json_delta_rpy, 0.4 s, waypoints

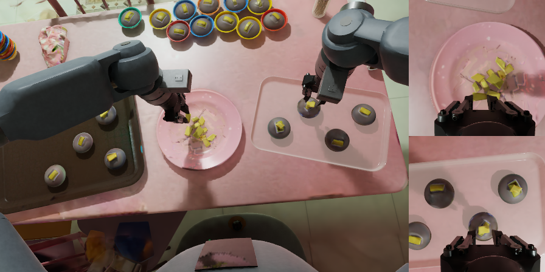R 433 -248 66, -2 0 -100, 39 92 0, 29. L 434 93 46, -5 -19 -98, -99 16 2, 25. Camera 147 -23 876, 26 8 -96, -8 -99 -11

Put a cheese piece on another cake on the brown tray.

{"right": {"position": {"x": 10.3, "y": 14.4, "z": 39.7}, "rotation": {"roll": 0.2, "pitch": -0.6, "yaw": 0.6}}, "left": {"position": {"x": -5.6, "y": 39.6, "z": 61.8}, "rotation": {"roll": 7.1, "pitch": -2.0, "yaw": -13.5}, "grip": 0.21}}
